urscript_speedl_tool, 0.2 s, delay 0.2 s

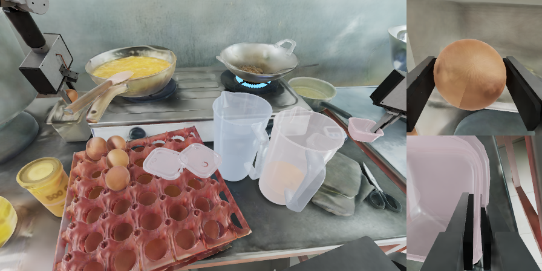R 526 364 445, -17 98 5, 96 17 -23, 4. L -428 327 559, -9 96 26, 7 26 -96, 41. Base. Head -18 42. Camera 462, 1 66 75, 100 -1 0

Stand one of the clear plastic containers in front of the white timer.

speedl(in_tool([0.000, 0.011, 0.068, 0.00, 0.00, 0.00]), a=5) # right
rq_move(255) # right
speedl(in_tool([-0.004, -0.001, 0.112, 0.00, 0.00, -0.01]), a=5) # left
rq_move(139) # left
set_base([0.000, 0.000, 0.00])
set_head([0.00, 0.00])
